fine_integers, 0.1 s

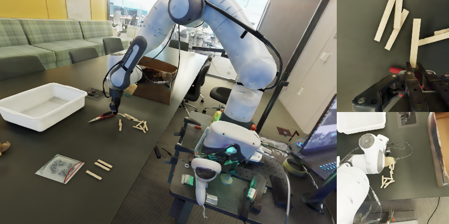R 630 -30 47, 2 0 -100, -31 95 -1, 9. Camera 89 662 599, 25 -82 -51, -91 -38 16
63037,-2985,4664,-4904,30833,-51,894

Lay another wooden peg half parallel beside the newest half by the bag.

62273,-3015,5542,-4966,31070,62,41
